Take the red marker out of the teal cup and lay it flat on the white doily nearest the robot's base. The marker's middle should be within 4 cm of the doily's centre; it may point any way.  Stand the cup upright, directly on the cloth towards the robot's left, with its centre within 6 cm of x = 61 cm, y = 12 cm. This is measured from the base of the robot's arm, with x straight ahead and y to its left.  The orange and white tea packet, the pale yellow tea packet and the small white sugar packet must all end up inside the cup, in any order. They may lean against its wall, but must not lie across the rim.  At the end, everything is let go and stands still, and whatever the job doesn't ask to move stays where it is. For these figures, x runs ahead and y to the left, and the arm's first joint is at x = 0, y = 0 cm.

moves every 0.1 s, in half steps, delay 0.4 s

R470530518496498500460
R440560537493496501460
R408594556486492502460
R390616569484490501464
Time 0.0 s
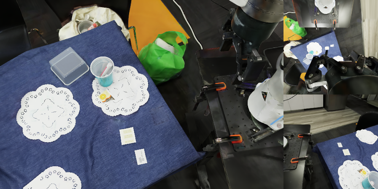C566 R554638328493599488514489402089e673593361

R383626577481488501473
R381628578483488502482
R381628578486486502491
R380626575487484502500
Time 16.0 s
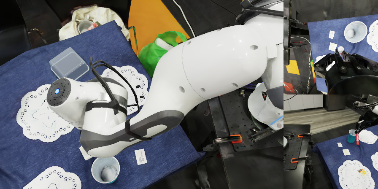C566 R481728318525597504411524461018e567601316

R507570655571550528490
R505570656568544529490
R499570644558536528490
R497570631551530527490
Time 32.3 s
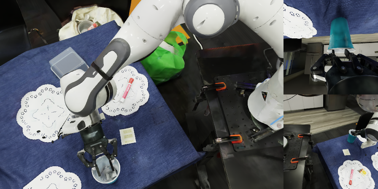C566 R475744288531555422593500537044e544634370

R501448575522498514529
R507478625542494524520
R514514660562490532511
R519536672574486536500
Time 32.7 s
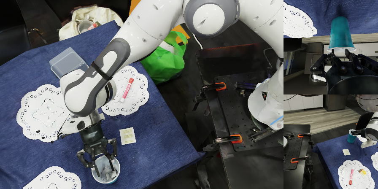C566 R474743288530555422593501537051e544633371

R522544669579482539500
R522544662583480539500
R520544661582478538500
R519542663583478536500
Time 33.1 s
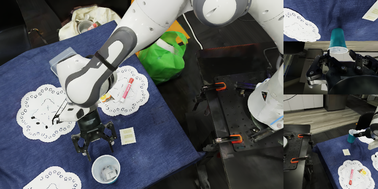C566 R470742304524572434592506540076e548623371

R518544665568480529500
R517548667556480522500
R514552659534484513500
R511556652517488507500
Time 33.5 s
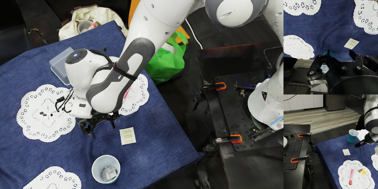C566 R470752328511595471584507553076e551613365

R506566618508492502500
R503578590502492501500
R498576551
R494572524
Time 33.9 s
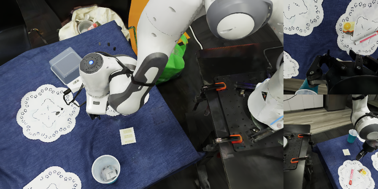C566 R470760352501600498577501564076e551611359

R493548510
R493528505
R494512508
R495504509
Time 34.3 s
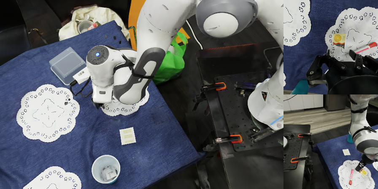C566 R472769365500600500574500567076e549617364

R498500508
R501502507
R503502506
R503502506
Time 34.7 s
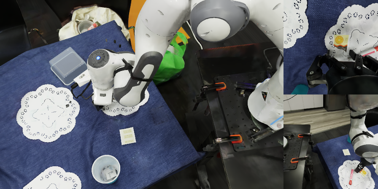C566 R471774365500600500574500567076e547621365

R502502505
hold
hold
hold
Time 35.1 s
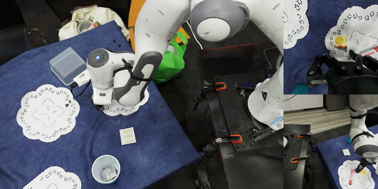C566 R471774365500600500574500567076e547621365

hold
R501500498500500500460
R500500500500500500460
R500500500500500500460
R501502498501500498460
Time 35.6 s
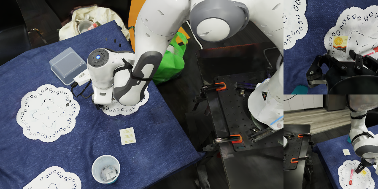C566 R471774366500600500574500567076e547621365

R505506496499500497460
R505506496499500497460
R505462494496502498460
R505420491493504496490
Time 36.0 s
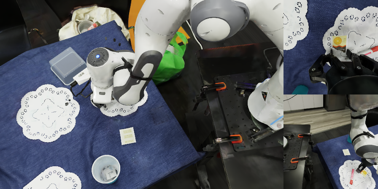C566 R470773366499600500574500567056e547621365

R508374468482508491490
R511334449471512487490
R517320423462516482490
R525324405456516480490
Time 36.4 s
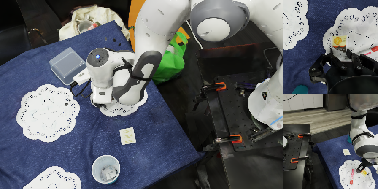C566 R470773366499600500574500567056e547621365

R530348385451518477490
R532368370448518475490
R527388361447518472490
R520398357446520470490
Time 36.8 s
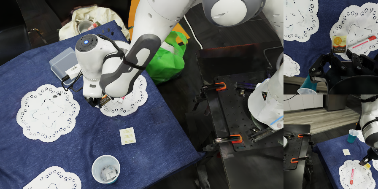C566 R469755357506599486578504562056e553612368

R513410354447518468490
R508418351447520468490
R503434346450520465490
R501444343453520464490
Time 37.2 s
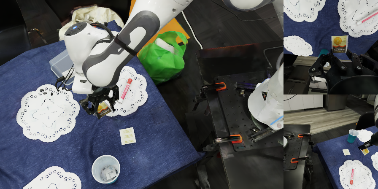C566 R472738339515592464584508554056e558606370

R500460349460518468490
R497474354466514471490
R496496387474512477490
R493512418482508482490
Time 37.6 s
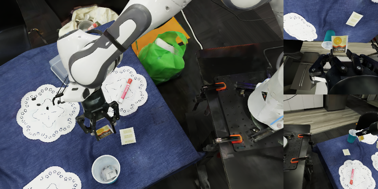C566 R476726312525574438589507544056e556609371

R490508459489508487490
R485498485495506493490
R482486500497506496490
R484478505499506497490
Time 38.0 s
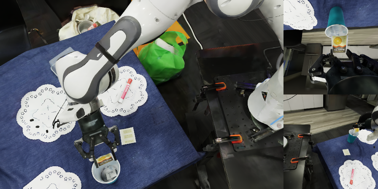C566 R477725290530559425592502539056e551616370

R487476504
R489476503
R495480504
R500486504
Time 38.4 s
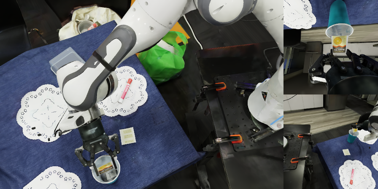C566 R477728286531555423592501538056e548621370

R503490506
R505494507
R504496505
R506498501
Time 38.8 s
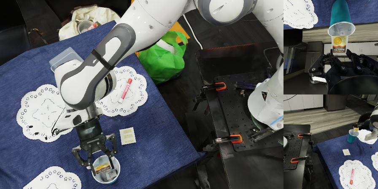C566 R475727286530555422593501536056e548621370

R505500498
R505502498
R504502500
hold
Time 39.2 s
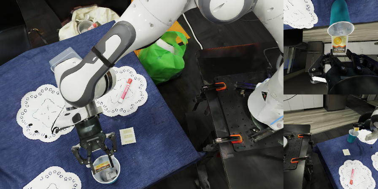C566 R475725287530554422593500536056e548621371

hold
hold
hold
hold
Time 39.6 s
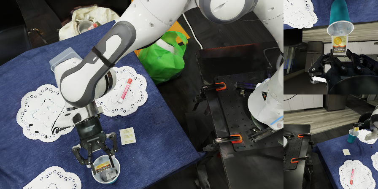C566 R476725287531554422593500536056e549620370

R502534501
R504566500
R502588501
R496604498
R492596494
R487584491499496506490
R481560493499496506490
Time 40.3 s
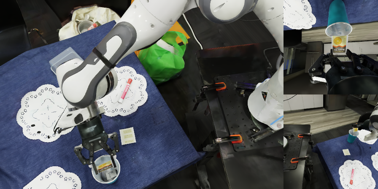C566 R477728287531554422593498536056e548621371

R479542493501496507490
R479530496501496507490
R483524498503496508490
R485524499503496508514
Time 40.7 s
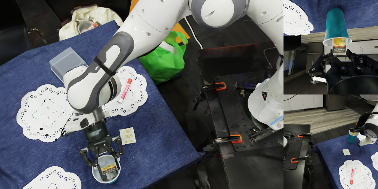C566 R479738287531554421594497535056e546626371

R488526498503494508508
R488522496502496505508
R493518496
R495512497
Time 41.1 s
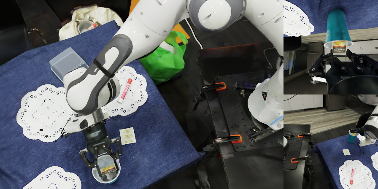C566 R478740287531553421594497534056e545629371

R497504501
hold
R501496503
R502496501
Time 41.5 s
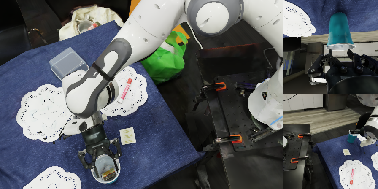C566 R477743286531555422593499536063e544631369

R504496502
R504496502
R504450505502500501513
R506406505506500501513
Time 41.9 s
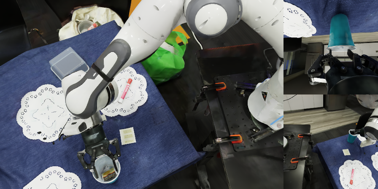C566 R476743286530555422593500536063e544631369

R527402548532502508510
R553410589556504513500
R573456619578508518500
R586498633593512521500
R589536628596514523500
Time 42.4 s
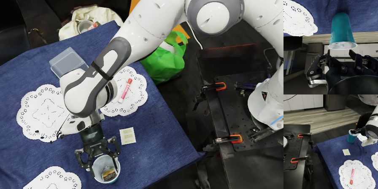C566 R475741287529556422593501536074e544630369

R584558616597516526500
R574584600592518527500
R566604591586520529500
R554620569560520522500
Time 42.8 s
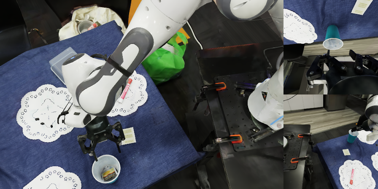C566 R479734302520582446594499535076e554607363

R544632550535518516500
R528630533514516507500
R516628526505514503500
R506608514502512501500
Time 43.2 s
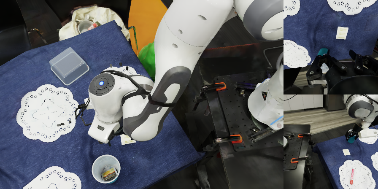C566 R486746316507599486596497529076e560598349

R498588504500510500500
R494556495500508500500
R495532493499506502500
R497516492
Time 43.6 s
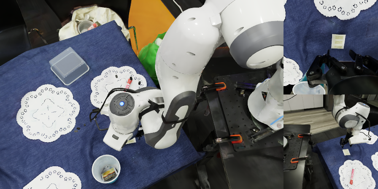C566 R492764322500600500597500524076e555605339

R501508494
R503506495500506500500
R503508495500506500500
R505508496
